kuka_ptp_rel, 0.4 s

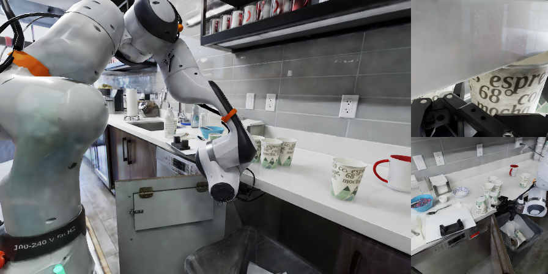R joints 36 42 -36 -134 152 85 -155, 640 135 43, 77 63 3, -63 77 0, 88. Camera 4 -441 297, 63 75 -21, 77 -64 3

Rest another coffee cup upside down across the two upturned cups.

PTP_REL {A1 -1.85, A2 -6.70, A3 -4.30, A4 -7.06, A5 -8.37, A6 -1.26, A7 22.55}
